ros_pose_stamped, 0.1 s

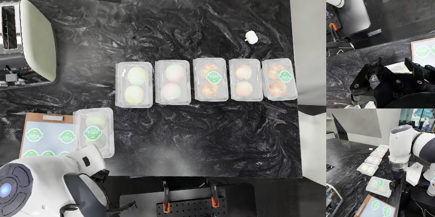R 350 347 95, -14 -4 -99, 33 94 -8, 68. Camera 461 173 700, 12 -11 -99, -6 -99 11
pose: {position: {x: 0.3502, y: 0.3470, z: 0.0954}, orientation: {x: -0.168, y: -0.983, z: 0.029, w: 0.065}}
gripper: {position: 0.0680}

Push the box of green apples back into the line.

pose: {position: {x: 0.3409, y: 0.3401, z: 0.0720}, orientation: {x: -0.051, y: -0.996, z: 0.011, w: 0.068}}
gripper: {position: 0.0685}
